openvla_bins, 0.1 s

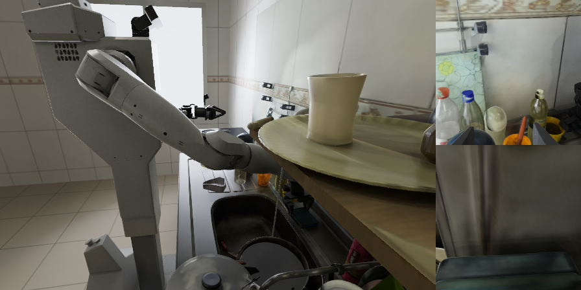R 360 302 946, 11 98 16, 97 -13 18, 74. L 28 -177 1165, 98 6 -17, -18 34 -92, 43. Camera 784, 0 -94 -34

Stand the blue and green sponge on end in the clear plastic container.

126 116 124 128 128 128 193 128 128 128 128 128 128 124
